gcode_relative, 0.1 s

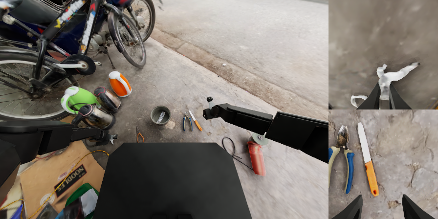R 507 -280 150, 25 4 -97, 19 -98 1, 49. L 360 463 12, 0 1 -100, -100 -8 -1, 11. Base. Camera 217 24 752, 49 1 -87, 0 -100 -1

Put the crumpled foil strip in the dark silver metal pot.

T1 G91 G1 X0.0 Y0.0 Z0.0 A0.0 B0.0 C0.0 S50.2
T2 G91 G1 X-0.2 Y-0.6 Z0.0 A0.0 B0.0 C0.0 S7.0
